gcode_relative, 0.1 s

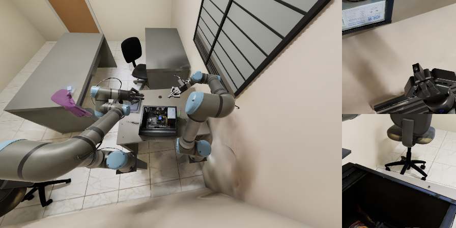R 484 -107 345, -31 86 -40, 93 36 7, 1. L 426 122 430, 14 -89 -43, 95 0 32, 22. Camera -110 5 1075, 48 -12 -87, -13 -99 6

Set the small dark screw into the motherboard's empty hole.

T1 G91 G1 X-1.5 Y4.4 Z3.3 A1.9 B0.8 C-0.2 S0.4
T2 G91 G1 X1.3 Y-4.5 Z-1.8 A-1.5 B1.2 C0.9 S21.8
